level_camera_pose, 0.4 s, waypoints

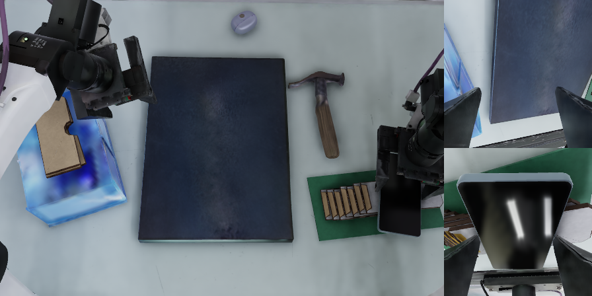R 342 827 269, -1 100 -1, 98 0 -19, 83. L -163 703 384, 25 89 38, 93 -33 15, 83. Camera 880, 0 92 39, 100 0 0
R585707317499600499598500481083 L459676346525589538593467515083

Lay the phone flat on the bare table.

R585707317499600498598500482084 L473675353543580541587451506084
